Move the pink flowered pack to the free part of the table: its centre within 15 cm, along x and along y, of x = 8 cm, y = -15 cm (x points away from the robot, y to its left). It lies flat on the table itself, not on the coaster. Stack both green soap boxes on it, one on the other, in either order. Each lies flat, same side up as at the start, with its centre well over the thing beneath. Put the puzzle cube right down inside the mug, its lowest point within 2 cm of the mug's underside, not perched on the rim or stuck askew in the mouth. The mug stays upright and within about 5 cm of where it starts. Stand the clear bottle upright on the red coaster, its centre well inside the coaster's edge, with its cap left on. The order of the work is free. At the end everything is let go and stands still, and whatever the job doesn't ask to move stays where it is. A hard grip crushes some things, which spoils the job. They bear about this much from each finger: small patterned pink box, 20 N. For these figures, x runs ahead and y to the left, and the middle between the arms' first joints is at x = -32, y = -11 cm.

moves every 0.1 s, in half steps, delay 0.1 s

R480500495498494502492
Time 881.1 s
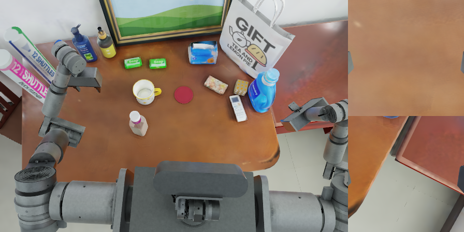C571 R621763341501595530580481557080e649754283 L409762368500600498600500495080e383740319

R456504494496488504492 L502498504
R422506494496486504500 L502498504
R394508493496484506500e464502536
R376510502496482508500e456498542
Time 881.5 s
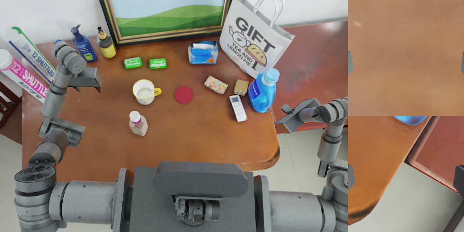C571 R607764338495596526576487563074e643755287 L409762368500600498600500495080e383740319

R374514512496482506500
R371516530496484506500
R376518544496484506500
R387518563494484506500e446482555
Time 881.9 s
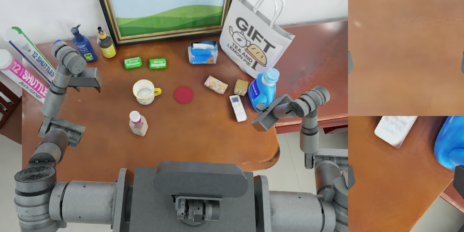C571 R583767344489597523570491571074e631754296 L409762368500600498600500495080e383740319

R397520577492484504500e453472558
R416522592494486500500
R426524597494486500500
R439526607492486500500
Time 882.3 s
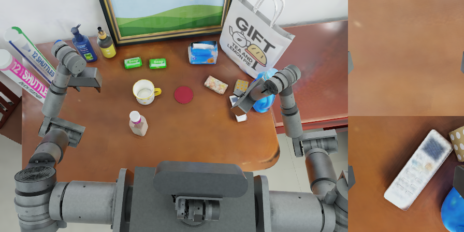C571 R565772363485597516563497578074e620748308 L409762368500600498600500495080e383740319

R445528611492486498500
R457528600494488496500
R464528588494488496500
R473526559496492498500
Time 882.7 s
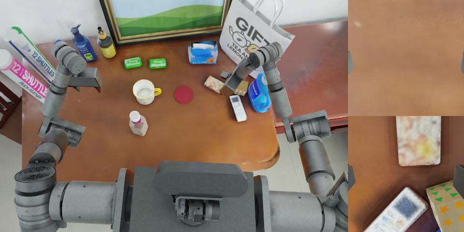C571 R558778382484598510556500583074e612740317 L409762368500600498600500495080e383740319

R478522537498496498500e459486512
R487516519e470496501
R488506503
R496504500
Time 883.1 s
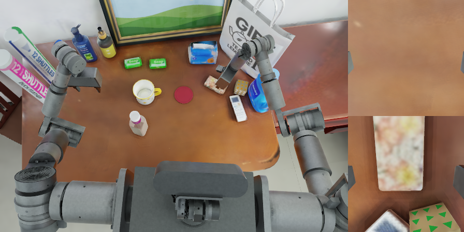C571 R555781389486599508554500584074e606736321 L409762368500600498600500495080e383740319

R498504500
R498504500
R498504502
R498502500
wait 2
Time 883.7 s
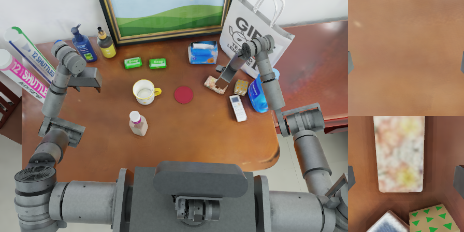C571 R555781389486599509554500584074e605736321 L409762368500600498600500495080e383740319

hold
R490516500500498500495
R482530503502496500495
R482544501500496500495
R484554501
R488546499e479518483
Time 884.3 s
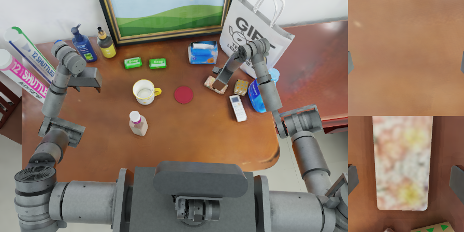C571 R551787390485598509552500586068e603737320 L409762368500600498600500495080e383740319

R492536498e481516485
R492522496500498502495
R498514498500498502495
R500510500500500500495
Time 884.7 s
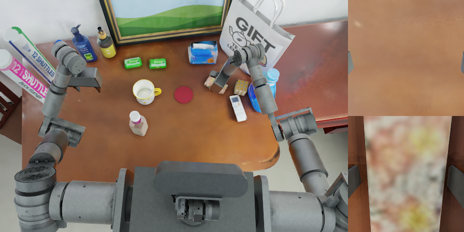C571 R550794390485598509550500586064e601740318 L409762368500600498600500495080e383740319

R500506500500500500495
R498502500500500500495
R500500500500500500495e490502496
R500500500500500500495e490502496
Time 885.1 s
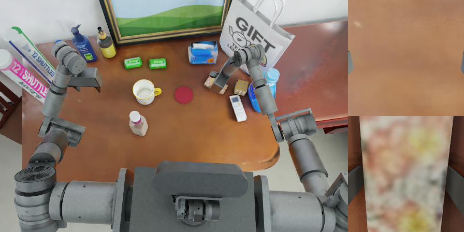C571 R550795390485598509551499586058e601740317 L409762368500600498600500495080e383740319

R496502498498500500495
R498500498498500500495
R500498500500500500495
R502500500500500500495
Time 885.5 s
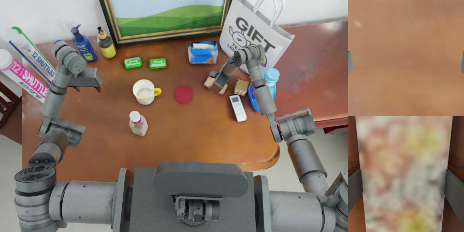C571 R549795390485598509551500586052e600740317 L409762368500600498600500495080e383740319

R500502500500500500495
hold
hold
hold
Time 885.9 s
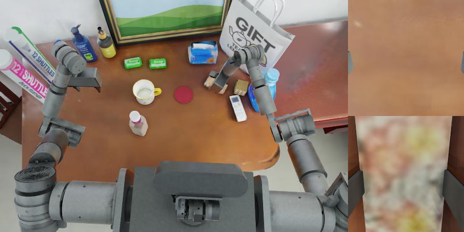C571 R550795390485598509551500586050e599740317 L409762368500600498600500495080e383740319

R500500500500500500508
hold
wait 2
R492484490
R483466481
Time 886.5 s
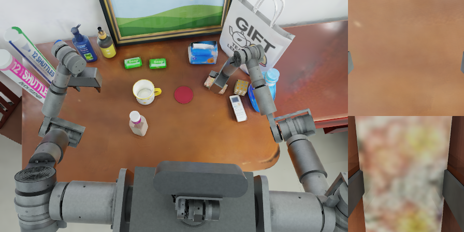C571 R549795390485598509550500586050e599741317 L409762368500600498600500495080e383740319

R456458452
R434456423
R420458408500494500500
R418458404500490502500
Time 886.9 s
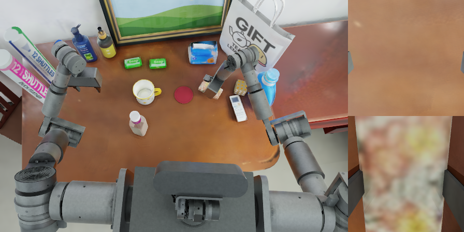C571 R538785376485598508550500587050e594743313 L409762368500600498600500495080e383740319

R417466398502486502500
R419476392500482500500
R423502389500480500500
R425524389500482502500
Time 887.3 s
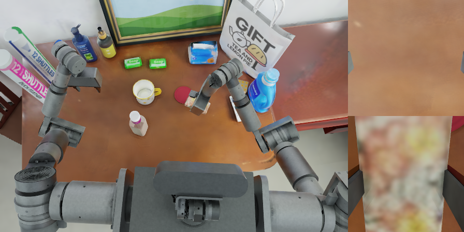C571 R521780354484598507539500592050e585748306 L409762368500600498600500495080e383740319

R431540391498486500500
R435544397498490500500e480528453
R446538414500494500500e488522464
R457534432500494500500
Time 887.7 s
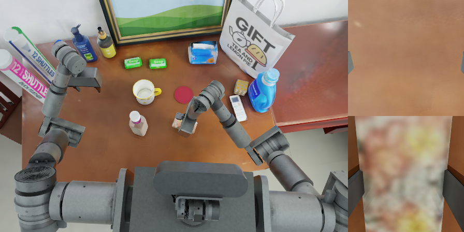C571 R510787336484598505533500594050e580753297 L409762368500600498600500495080e383740319

R470530453
R481528469
R491522484
R498516494e513498511
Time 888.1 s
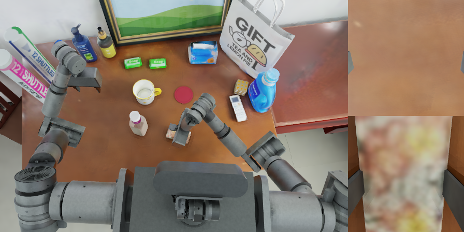C571 R504793327483598505531501595050e579756292 L409762368500600498600500495080e383740319

R500510498e515496519
R504506504
R502502502502500498518
R502500500500500498518
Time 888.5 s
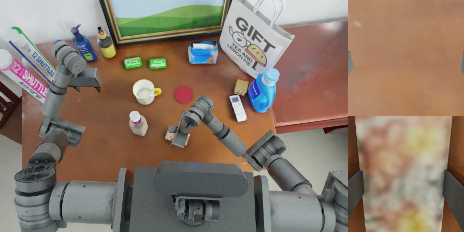C571 R503795326483598505531501595062e580756293 L409762368500600498600500495080e383740319

R500500500500500500505
hold
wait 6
R504478498
R508456498
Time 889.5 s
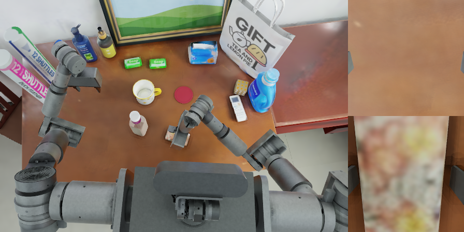C571 R504795326484599505531500595068e580756293 L409762368500600498600500495080e383740319

R523456513502522502500
R535466526502542506500
R548470534502552506512e530506505
R560472541502558506512e534506508
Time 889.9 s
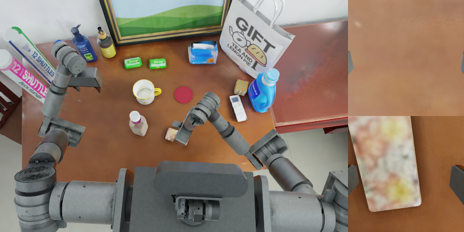C571 R509786329483598509550500587072e581755294 L409762368500600498600500495080e383740319

R562476547506558506500
R560478547506558506500
R556478545506558504500
R554478546506560504500
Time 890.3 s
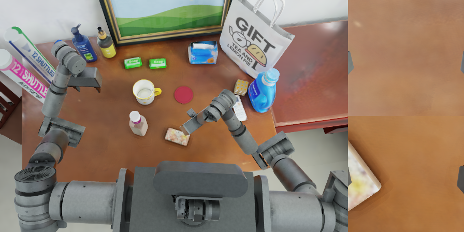C571 R523780341487597522586500551080e586756295 L409762368500600498600500495080e383740319

R548478544506560504500e506496510
R546480544508558504500e507492516
R548480550510558502500
R546482546508560500500
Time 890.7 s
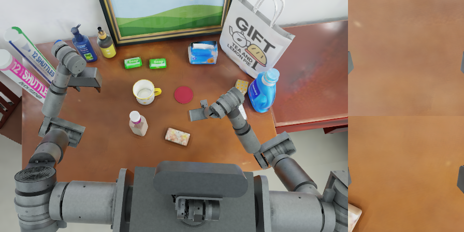C571 R534776350497595531600500507080e586756296 L409762368500600498600500495080e383740319

R542484544508560500500
R540484546508560500500
R540486544508558498500e487478527
R540486546508558496500e487472533
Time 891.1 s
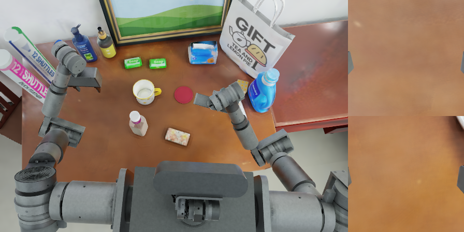C571 R544774360514593534592501460080e583752299 L409762368500600498600500495080e383740319

R546488552508558494500
R546488550508558496500
R548490548506558496500
R548492550504558494500
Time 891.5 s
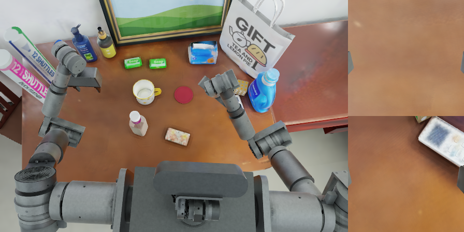C571 R554772369531590530569500428080e580747305 L409762368500600498600500495080e383740319

R554494552504558494500e490450548
R556494551504558494500e496444552
R556494549502552494500
R552496544500548494500
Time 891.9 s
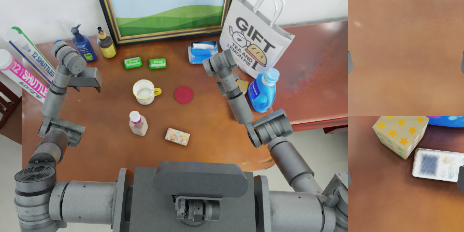C571 R567772380546588512527500404080e578736314 L409762368500600498600500495080e383740319

R535500526500536496500
R519500515500522498500
R508502508500510500500
hold
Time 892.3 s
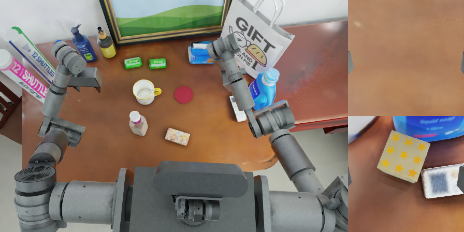C571 R572772384550587503508499400080e577729319 L409762368500600498600500495080e383740319

hold
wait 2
R500520502500498498500
R500538506
R512550505500498500500
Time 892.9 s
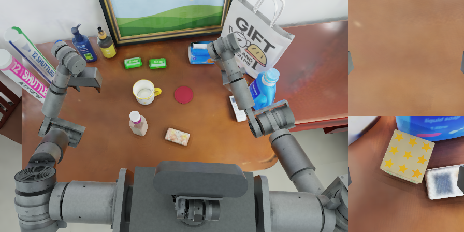C571 R572775386550587504508500400080e577730319 L409762368500600498600500495080e383740319

R524562503
R526552499
R522540497
R514524499
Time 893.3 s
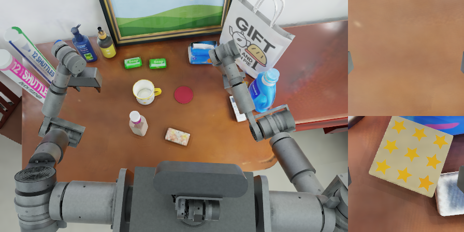C571 R576785386549587505509500400080e579734317 L409762368500600498600500495080e383740319

R510516500
R506508500
R504506500
R502504500500498500460
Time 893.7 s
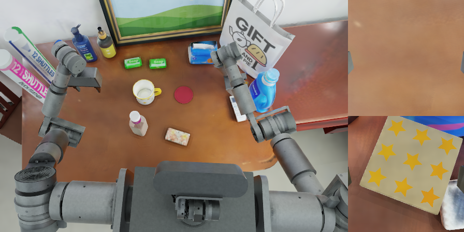C571 R578787386549587505509500400080e580735316 L409762368500600498600500495080e383740319

R500500500500498500460
R500500500500500500460
R500500500500500498460
R500500500500500500460
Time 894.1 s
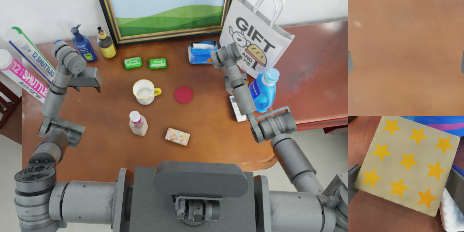C571 R578788386550587505509500400060e580735316 L409762368500600498600500495080e383740319

R500500500500500500460
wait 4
R494486506500492500490
R487470513500484500490
R464460512500466500490
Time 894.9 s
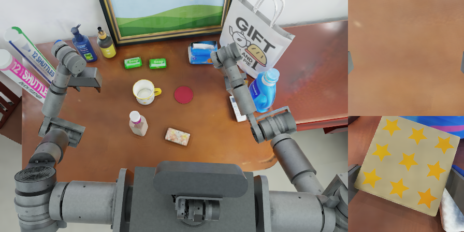C571 R577786387549587507515500401060e580736315 L409762368500600498600500495080e383740319

R444456507500448500490
R434462495502440500490
R429468485502438500490
R429474477500438500490
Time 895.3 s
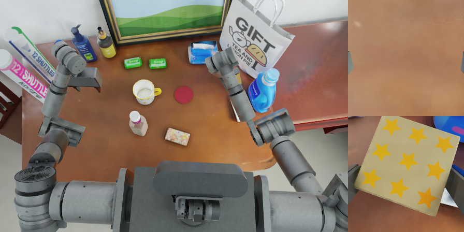C571 R565777388543587526551500414060e581739313 L409762368500600498600500495080e383740319

R429478471500440500490e523528483
R428486465502440500490e527526485
R428488461502438500490
R424496453500440500490
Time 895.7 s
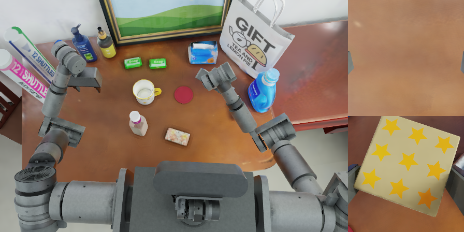C571 R549772381526587542585500447060e584745309 L409762368500600498600500495080e383740319

R420500452500440500490
R418506450500440500490
R418512450500442500490
R412516450500442500490e514510493
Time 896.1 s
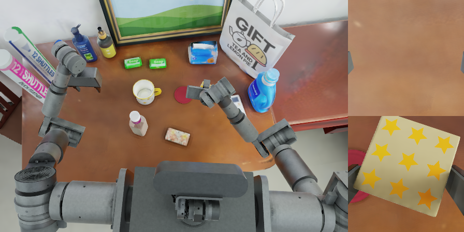C571 R529773370502587550600500496060e587750304 L409762368500600498600500495080e383740319

R410520450500444500490e512504499
R410524456500444500490
R408528458500444500490
R412530464500448498490
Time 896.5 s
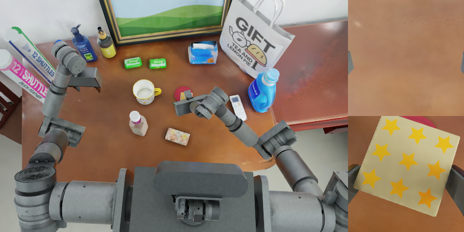C571 R509777360480586546592501539060e589751303 L409762368500600498600500495080e383740319

R414530468500450498490
R427526475500456500490
R445524484500464500490
R466522492500474500490
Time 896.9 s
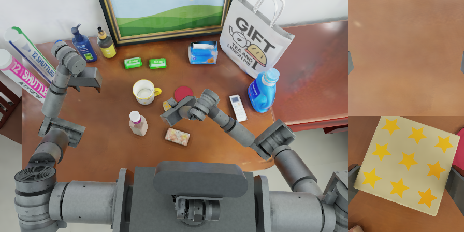C571 R493784355466587537574501567060e588751304 L409762368500600498600500495080e383740319

R484518497500482500490e509492514
R494516500500492498490e511494512
R502516506
R500510500
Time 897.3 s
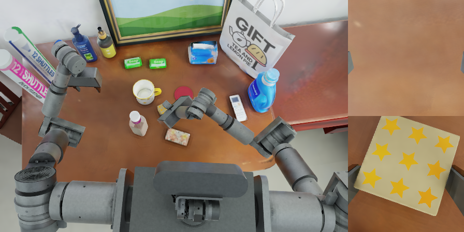C571 R490787354463587534568500573060e588750305 L409762368500600498600500495080e383740319

R502506500
R500502500500500500519
R500500500500500500519
R500500500500500500513
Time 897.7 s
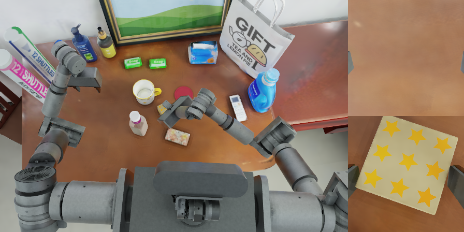C571 R490787354463587534568500573071e588750305 L409762368500600498600500495080e383740319

hold
hold
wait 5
R510480492 L522492501494502500490
R517460483 L544482504490504500490
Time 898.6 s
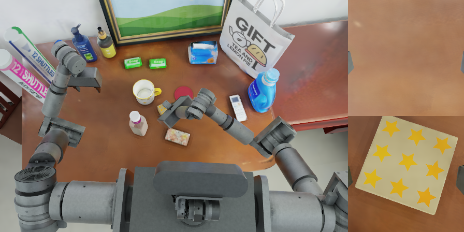C571 R491787354464587534568500573078e589750305 L410762368500600498600500495077e384739320

R527450483 L587474510488508501500e539458554
R535448484 L615470513484510501500e553444564
R568456493 L623472516484512503500
R598464498 L635476520486510501500
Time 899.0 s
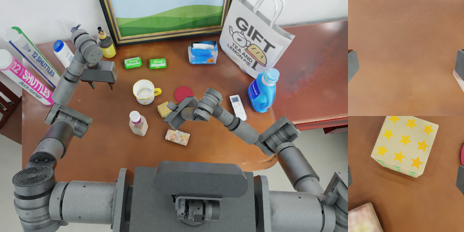C571 R498778349464587533568500574078e594750307 L428758370498599487600500490071e393732330

R622472502 L641486518486508501500e586438552
R632474504 L641492516484504501500e582430546
R638478506 L633498514484498503500
R638482504498504500500 L637504510484496503500
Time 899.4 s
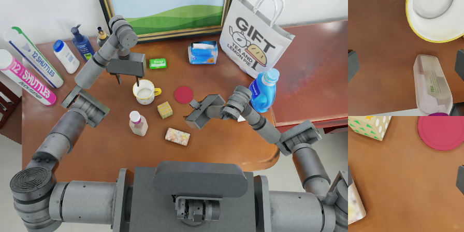C571 R525770349463587534567500574078e614751306 L459756374497596474599500488071e415719340

R640486506e599508465 L628510496482488503500
R640488508e600506459 L620514489482482501500e587442510
R627490508 L579508472484478499500e540470504
R617488511 L534498462486474503500
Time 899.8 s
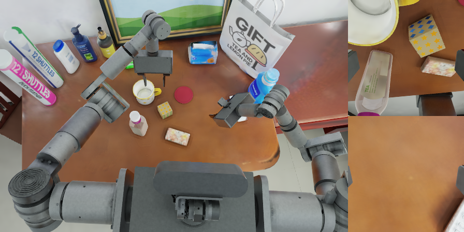C571 R552767350463587533568501573078e634751300 L482759371501592462600500502071e430712342

R587488510502500500500 L489482442488472499500
R560490507 L456468424488472497500
R532496503 L428458421490478496500e403558486
R510498502 L416448420492482496500e393538489
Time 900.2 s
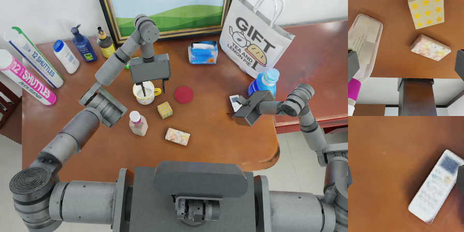C571 R565765351463587533568500573078e645750295 L478753359509589455598500520071e425719340

L409450436496486500500
L419452440496490498500
L446464454498494498500e424496497
Re492506496 L464478468498496498500e422480506
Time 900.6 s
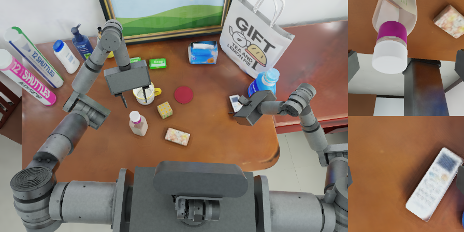C571 R565765351464587533568500573078e646749295 L462742344514586452596500528071e409725338

Re492506496 L473490487
L490498498
hold
hold
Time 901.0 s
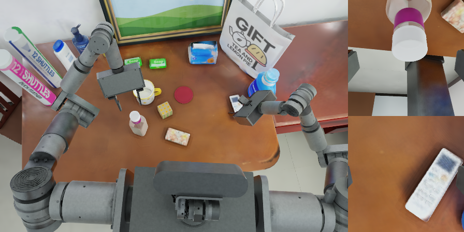C571 R566765351463587534568500573078e645750295 L458740341515586451595500530071e400723338

L506520490
L511540479
L511546475e467510489
L509544476e460502492
L493532484
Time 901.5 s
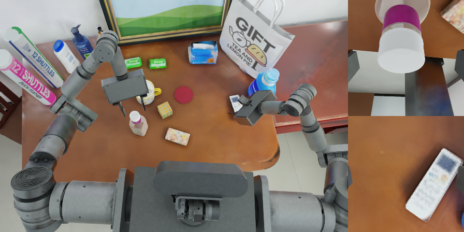C571 R565765351463587534568500573078e645750295 L461747337516586452595500530071e398726336

L497520488
L502510494
L502506496e482484505
L500502498502500500460e480482507
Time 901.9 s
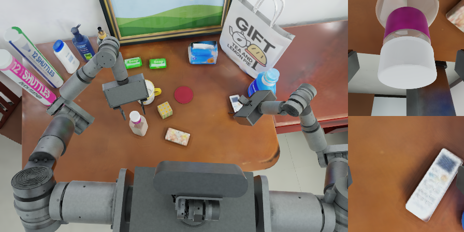C571 R565765351463587534568500573078e645750295 L462751335516586451595500530071e394726335

L492502502502500502460
L498500500500500500460
L500500500500500500461
L500500500500502500461
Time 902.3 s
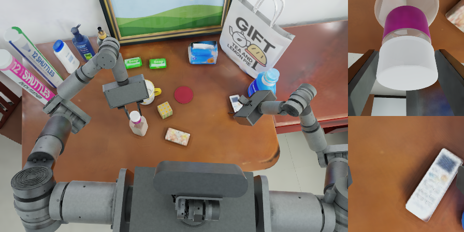C571 R565765351463587534568500573078e645750295 L461751335515586452595500530040e393725335

L500500500500500500461
hold
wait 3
L504478504500498500490
L508454508500494500490
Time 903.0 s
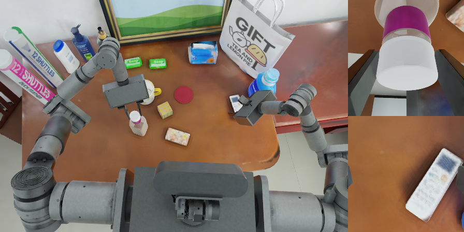C571 R565765351463587534568500573078e645750295 L461750335515586452595500531040e393723337

L533432531502480500490
L556418549502468500490
L575420563502464500490
L585430570500462500490e554438534
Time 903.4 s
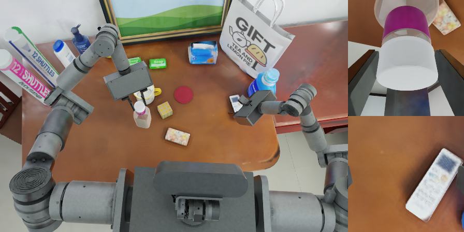C571 R565765351463587534568500573078e645750295 L471735344524587456587501550040e399714342

L593452574500464498490
L600470580502464498490
L602494577500464500490
L602512577500464500490
